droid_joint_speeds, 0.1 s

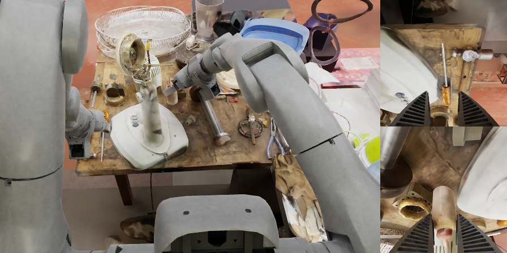R joints 68 24 169 -64 -10 3 -38, 725 58 84, 42 48 -77, -76 65 -1, 39. L joints -104 -11 -168 -136 -3 14 17, 527 283 102, 54 0 -84, 0 100 0, 49. Camera -121 36 868, 65 -4 -76, -4 -100 1

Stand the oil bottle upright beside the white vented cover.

[0.01, 0.00, 0.00, -0.01, 0.00, 0.00, 0.00, 0.79, 0.00, 0.00, 0.00, 0.00, 0.00, 0.00, 0.00, 0.58]
